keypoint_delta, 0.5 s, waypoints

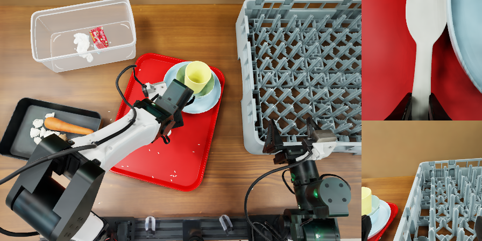R 263 596 186, -10 5 99, 99 11 9, 94. L -50 744 253, -2 93 36, 97 -7 23, 15. Camera 789, 0 95 31, 100 0 0

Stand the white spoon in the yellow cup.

R500500500495499500504500500 L494482503496495513508495515
